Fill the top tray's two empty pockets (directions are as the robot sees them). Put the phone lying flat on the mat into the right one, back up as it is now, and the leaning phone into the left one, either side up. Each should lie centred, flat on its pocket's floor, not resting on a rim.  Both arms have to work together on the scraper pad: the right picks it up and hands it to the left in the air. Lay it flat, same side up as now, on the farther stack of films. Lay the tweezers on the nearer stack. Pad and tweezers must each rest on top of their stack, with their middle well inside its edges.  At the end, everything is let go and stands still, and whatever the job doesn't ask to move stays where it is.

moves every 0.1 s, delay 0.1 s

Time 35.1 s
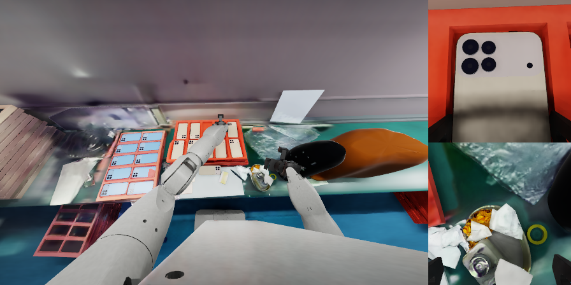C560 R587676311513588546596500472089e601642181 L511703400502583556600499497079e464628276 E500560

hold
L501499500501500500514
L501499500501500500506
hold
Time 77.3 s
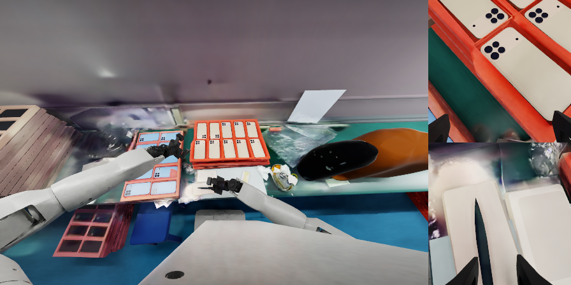C559 R492714290431570517522498597031e609641216 L451675342544572554578501437084e367589235 E500560

R534497501500514501500
R529497502500512501500
R530501498499512500500
R533500500500516501500
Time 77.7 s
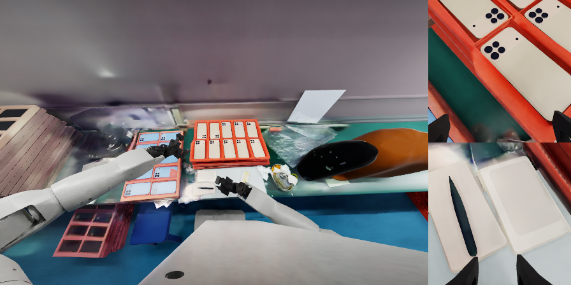C559 R505714293435569532542497591031e615639204 L451675342544572554578501437084e367589235 E500560

R533498500500519501507
R532502496499519501507
R526502495499518502507
R523502495499518502500
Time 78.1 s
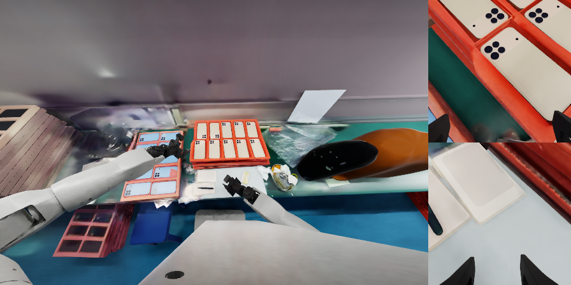C559 R519713295446568550565496576039e615637192 L451675342544572554578501437084e367589235 E500560

R521501496499518502507e485499465
R518499498500518502505e481500466
R516500496500519502507
R514501495499519503506
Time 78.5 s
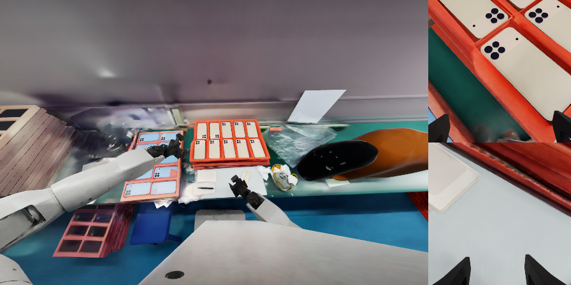C559 R529714296460567562581495558045e611636182 L451675342544572554578501437084e367589235 E500560

R515501496499519503508
R516500498500519502506
R515500499500519502508
R514500499500519502506
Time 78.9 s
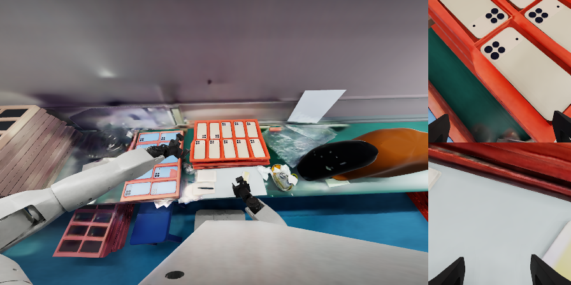C559 R538714296479566572595496531056e601637171 L451675342544572554578501437084e367589235 E500560

R514501499500519503508
R515502499500519503505
R516502499500519502507
R515502498500519502506
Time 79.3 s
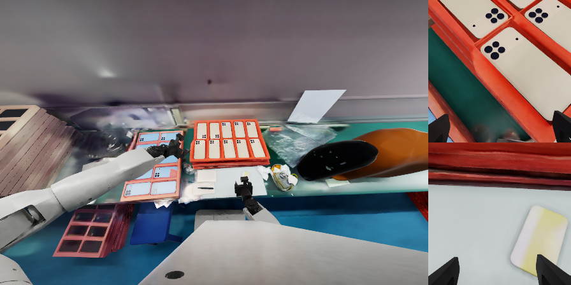C559 R545714297496565576600498508064e592637165 L451675342544572554578501437084e367589235 E500560

R514503499500519502508
R513504499500518502506
R507503500500512502500
R500502499500504502500e495500501 Le500499501
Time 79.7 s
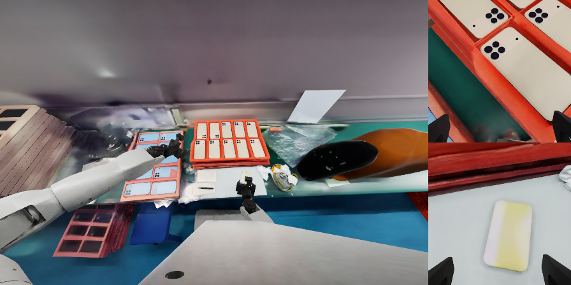C559 R552715297515564575598499481072e581638162 L451675342544572554578501437084e367589235 E500560

R500505500500504501500
R504505500500503500500e505501506 Le500499500
R502506501499504500500 L500498501
R501502503e507502508 Le500499500
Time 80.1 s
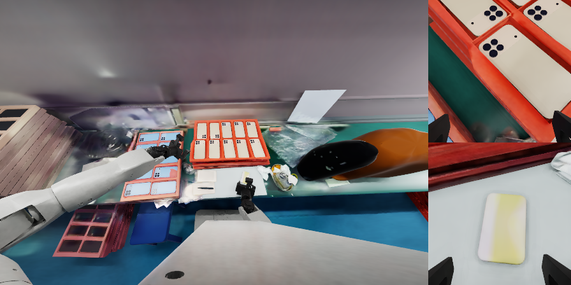C559 R552718295518565574597499477072e579639163 L451676342544572554578500437084e367589235 E500560

R502502504501503500500 L501498501
R502502503e508502507 L501498501e500499501
R503505501500503500500
R502503502e507501506 Le500500500
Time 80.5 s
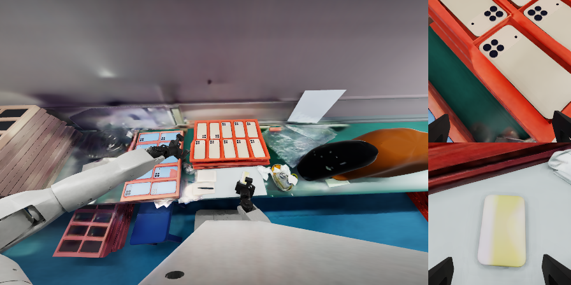C559 R552718296521564574596500473072e580640165 L451675342544572554578501437084e367589235 E500560

R502503502500503501500
R501501503e505501506 Le500500500
R502504502499503500500
R503505502500504500500
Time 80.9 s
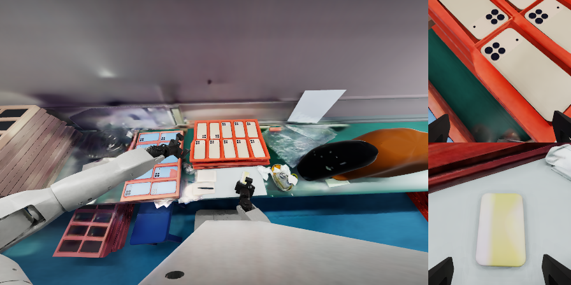C559 R553720296524564573595500469072e581640166 L451675343544572554578501437084e367589235 E500560

R502503502
hold
hold
hold
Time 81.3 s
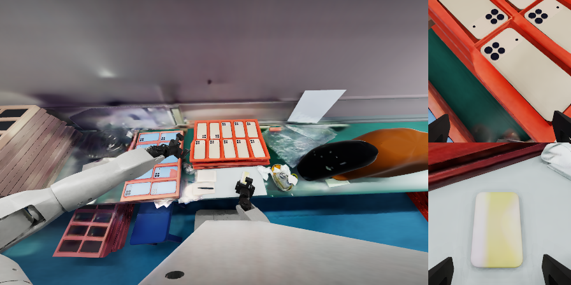C559 R554721297525564572594500467072e580641167 L451675342544572554578501437084e367589235 E500560

hold
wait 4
R500501502
R500504504
R501505505500500499500
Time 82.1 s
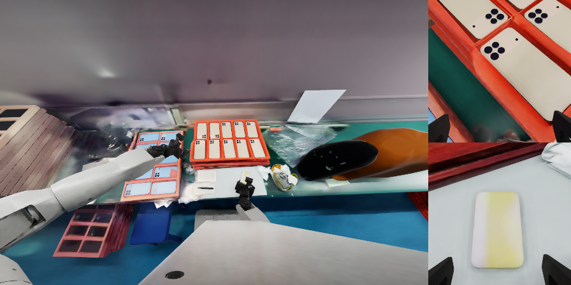C559 R554722297526564572594500467072e579641168 L451675342544572554578501437084e367589235 E500560

R501503503e487501500
R501503503500501500500e484500499
R499504503
R497507501
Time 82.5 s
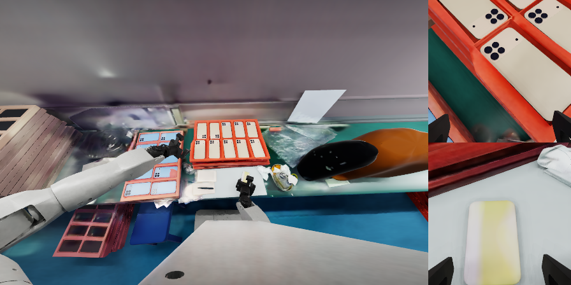C559 R555723299527564572593500464072e576642169 L451675342544572554578501437084e367589235 E500560

R500504502
R500503504e491501502
R500504505e489501502
R499506503499501499500
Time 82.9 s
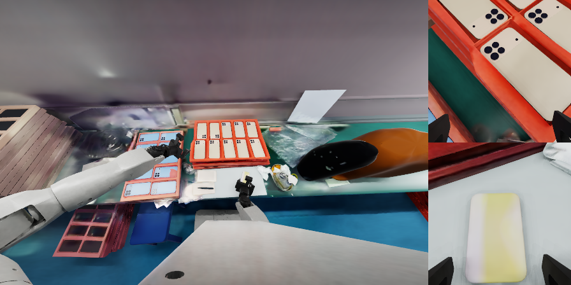C559 R556726300527564572593500464072e574642170 L451675342544572554578501437084e367589235 E500560

R498503501
R500502503
R501502502e506500504 Le500499500
R501504502
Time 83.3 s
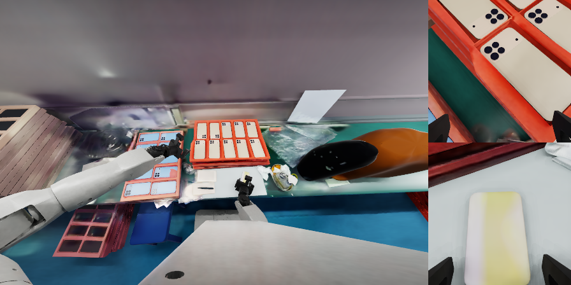C559 R555727301528565571593500464072e572643171 L451675342544572554578501437084e367589235 E500560

R501504503
R504504502
R505501501
R503500500
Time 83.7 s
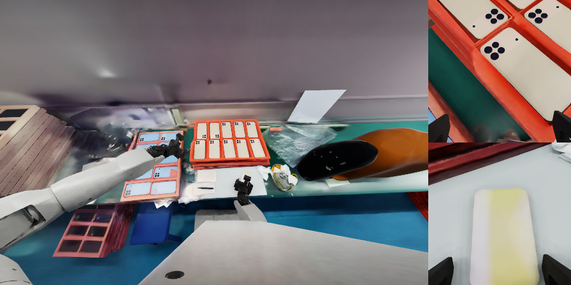C559 R554729302528565571593500464072e572643172 L451675342544572554578501437084e367589235 E500560

R503500499
R503500499
R503500500
R500500500
R500500500
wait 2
R500500500500500500470
R500500500500500500470
R500500499500500500483
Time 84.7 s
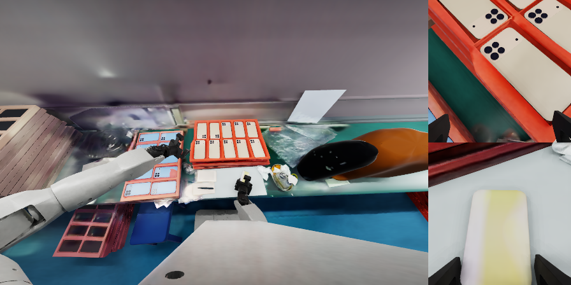C559 R554729302527564572593500465054e572643172 L451675342544572554578501437084e367589235 E500560

R500499499500500500489
R500499499500500500489
R500499500500500500489
R500493501
R500487500
R499484500500492500490 L503501492500505500500
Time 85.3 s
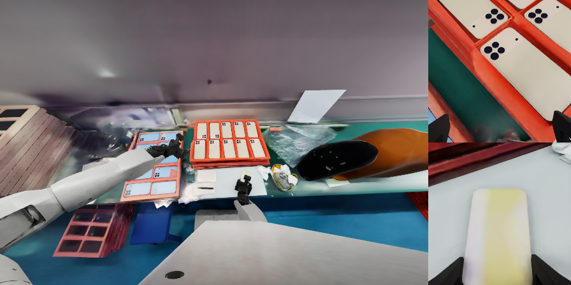C559 R554728302527565571594499465054e574643172 L451675342544572554578501437084e367589235 E500560

R497483501501484500490 L506503484500509499500
R498486500500481499490 L506503480501510499500
R497488499500481499490 L505502481501510499500
R490486501501480500490 L505503481501510499500
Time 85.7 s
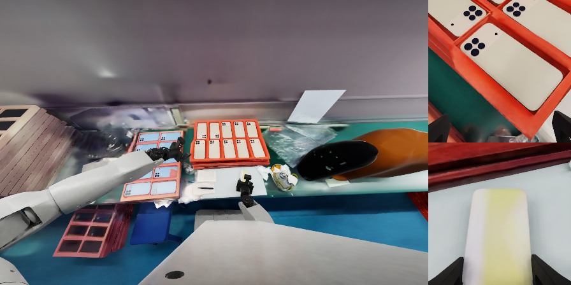C559 R552723302513565575599500484054e583641171 L454676336551571549569500428084e366588234 E500560

R486487501501480500490e530494503 L506504480500510499500
R487487502501481499490e528494506 L506503480500510499500
R486487503501481499490 L507503480501510499500
R485486504501480499490 L506503481501510499500
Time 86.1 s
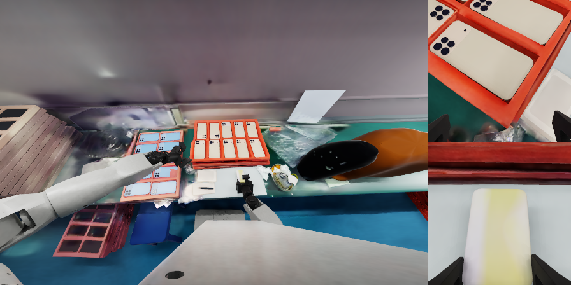C559 R545720301488566575599501515054e597639173 L457678328560569540556500417084e365587232 E500560

R488486504501481499490 L506504480500510499500
R488486505502481500490 L506503480501510499500
R487486505502480500490 L507503480501510499500
R486487504501480499490 L507504480500510499500
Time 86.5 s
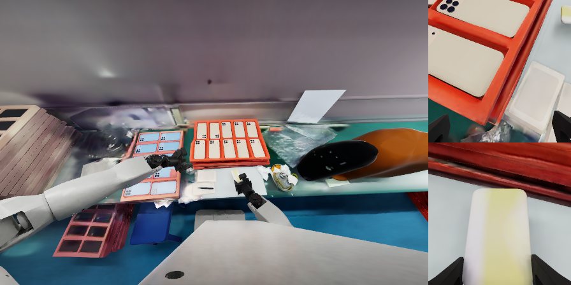C559 R539716301468565569591501542054e609637179 L460679319566568532544500410084e364586231 E500560

R486486505501481499490 L507505480500510499500
R486485505502481500490 L509505481501510499495
R485485505502481500490 L510506482501510499495
R485486505502481499490 L512508482501511499500
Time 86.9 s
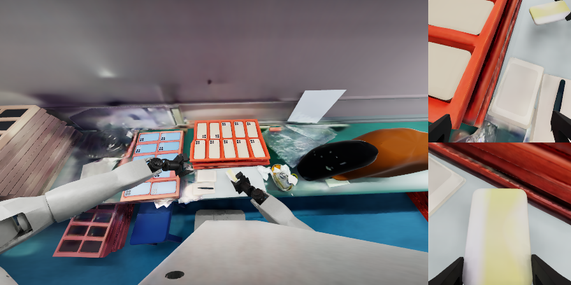C559 R532713301450565557576501565054e618635189 L463682311570567522530500405079e364587231 E500560

R484486506502481499490 L513509483501511499500
R483486506502481500490 L518512485500510498500e508516502
R484486506501481500490 L519515487500510498500e510518503
R484487506501481500490 L521520488500509499500
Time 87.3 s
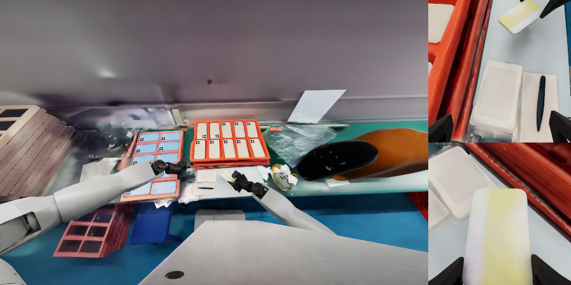C559 R524708300436565542556501583054e623634200 L469686306574566512515501401079e367591232 E500560

R484487507502481500490 L523522487500508499500
R483488506502481500490 L525519496501506499500
R482488506502481500490 L524519498500506499500
R481487506502481500490 L524517498500505499500
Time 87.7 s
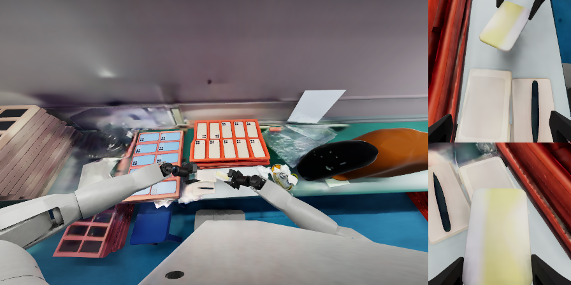C559 R516705300427565522531502595054e625633212 L478694302576565504505500400079e372598235 E500560

R481487507502481500490 L524515498500505499500
R480486507502481500490e490502531 L524509500501503499500
R481487507502482501490e488502530 L522507502
R483489505501489502490 L514503501
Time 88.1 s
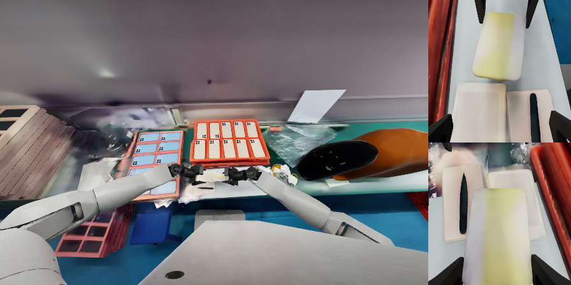C559 R510702301424565503504501600054e624633223 L487699301577564501501501400079e377605239 E500560

R491494504501496501490 L512503500500501500500
R497497501 L511503500
R498500498 L511503501
R498499498 L507501501
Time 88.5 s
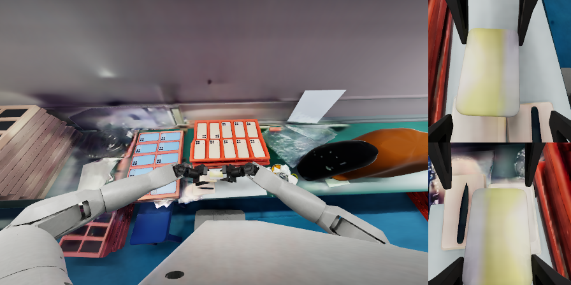C559 R508700303423564501501500600054e622633226 L491700300577564500500501400079e380607240 E500560

R498499498 L506500501e505506498
R498499498 L505501501e504506498
R498499498 L507501500
R499498499 L509503497
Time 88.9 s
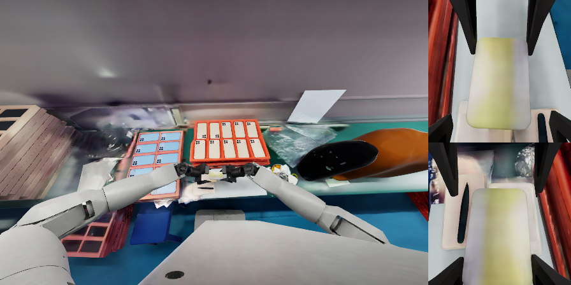C559 R508700302424564501501500600054e622633226 L494700302577564501500502400079e381609240 E500560

R499498500 L509502498
L505502500
hold
hold
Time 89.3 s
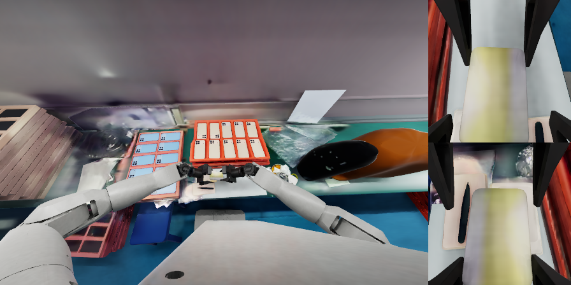C559 R508700302423564501501500600054e622633226 L496700301577564500500501400079e382610241 E500560

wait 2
L499500501500502500487
L500500503500504500487
L500499504500503500470
L502497505500501500477
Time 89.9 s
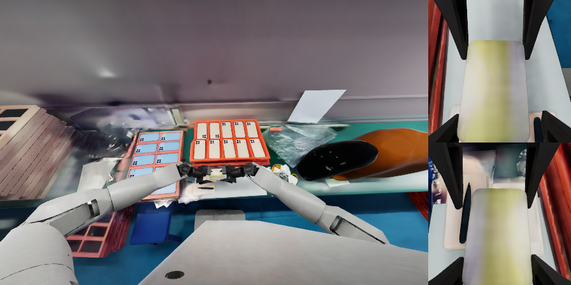C559 R508700301423564500500500600054e622633226 L495702302576565498497500400054e383610241 E500560

L501497502500501499488
L501497501500500499490
L502497501500500499490
L502497500500500500490
L501497500
L501498501
R500500500500500500524
